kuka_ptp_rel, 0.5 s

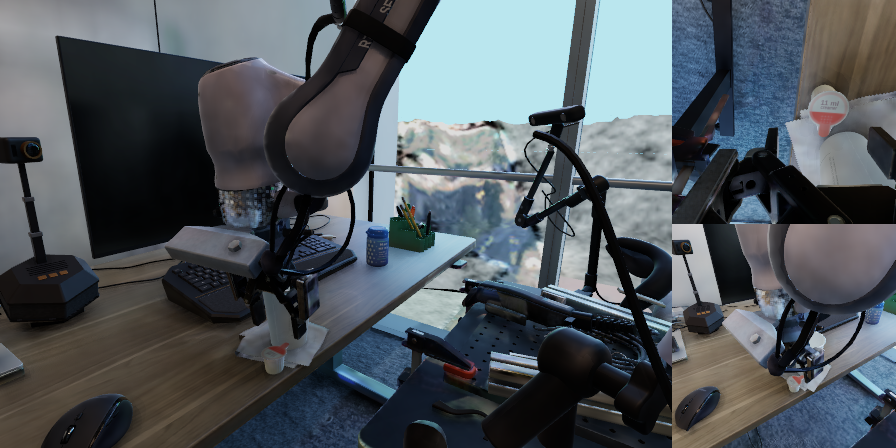R joints 42 31 -10 -119 -9 144 123, 492 280 73, 2 -17 -98, 99 14 0, 70. Camera 120 610 340, 61 -76 -23, -78 -63 0

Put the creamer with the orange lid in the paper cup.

PTP_REL {A1 0.28, A2 -0.12, A3 -0.25, A4 -0.10, A5 0.23, A6 0.03, A7 -0.15}
GRIP(70.4)
